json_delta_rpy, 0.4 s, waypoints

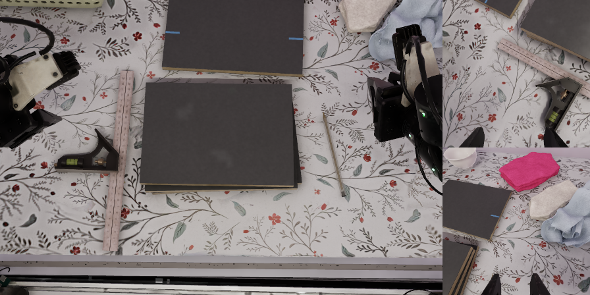R 321 -220 149, 79 26 -56, 27 -96 -6, 29. L 290 265 135, 35 -36 -87, -87 -47 -15, 53. Camera -7 -1 875, 30 1 -95, 1 -100 -1

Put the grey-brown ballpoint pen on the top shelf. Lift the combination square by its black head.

{"right": {"position": {"x": -55.8, "y": 49.3, "z": -84.7}, "rotation": {"roll": -5.2, "pitch": 6.6, "yaw": -4.9}}, "left": {"position": {"x": -53.2, "y": -19.7, "z": -53.9}, "rotation": {"roll": 8.6, "pitch": 13.9, "yaw": -25.9}, "grip": 0.55}}
